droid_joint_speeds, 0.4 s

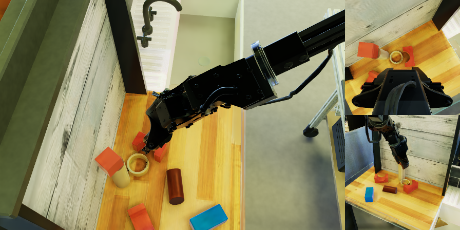R joints 19 20 11 -18 42 59, 383 93 230, 36 -12 -93, -46 -88 -7, 30. Camera 332 314 683, 7 -49 -87, -99 -13 0

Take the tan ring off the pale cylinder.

[-0.04, 0.15, -0.31, 0.17, 0.24, 0.40, 0.02]
